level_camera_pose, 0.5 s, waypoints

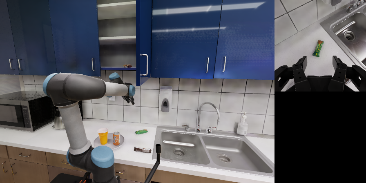R -58 332 1141, 42 82 39, 67 0 -74, 56. Camera 681, 0 20 98, 100 0 0
R486583535542582539567500426056

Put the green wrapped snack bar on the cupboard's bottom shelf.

R497631555548585524544500410056
